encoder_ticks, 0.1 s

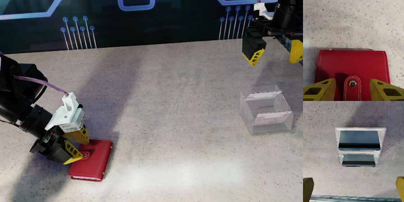R joints -2 112 109 -89 -2 -4, 358 -309 171, -4 3 -100, 5 -100 -3, 95. L joints -9 99 51 -43 45 91, 243 148 47, -13 -68 -72, -98 18 1, 41. Camera -125 -4 495, 75 -3 -66, -7 -100 -4
2030,3323,3289,1035,2030,2001,95,1946,3176,2627,1561,2555,3078,41

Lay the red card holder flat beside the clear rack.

2024,3306,3323,1083,2042,2003,96,1946,3176,2627,1561,2555,3078,42
